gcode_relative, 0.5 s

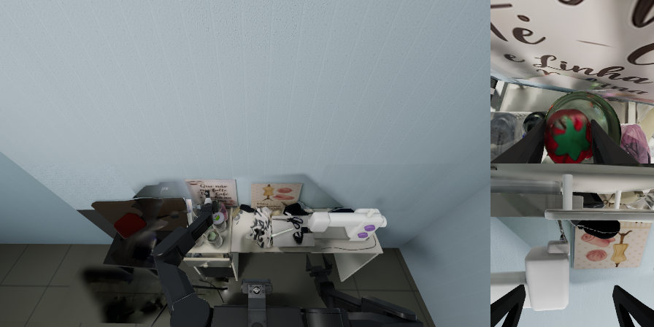R 335 -322 116, 99 9 -10, -9 100 0, 82. L 633 285 136, 65 11 -75, 16 -99 0, 41. Camera -42 7 1292, 67 4 -74, 2 -100 -3

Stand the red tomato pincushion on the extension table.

T1 G91 G1 X0.0 Y0.0 Z0.0 A0.0 B0.0 C0.0 S83.4
T2 G91 G1 X0.5 Y-2.6 Z41.1 A0.3 B-0.1 C-0.2 S35.9
